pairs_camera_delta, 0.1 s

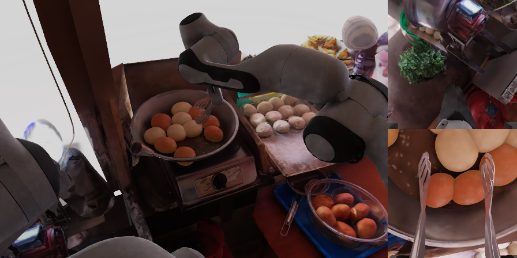R 77 -116 1123, 31 67 67, -9 -68 73, 59. L -307 195 640, 1 74 68, 50 -59 64, 78. Camera 983, 0 -74 -67

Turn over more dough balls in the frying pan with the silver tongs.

R: position x=+7 y=+12 z=-12 rotation rx=-0.9 ry=+0.2 rz=+15.1 grip=-1
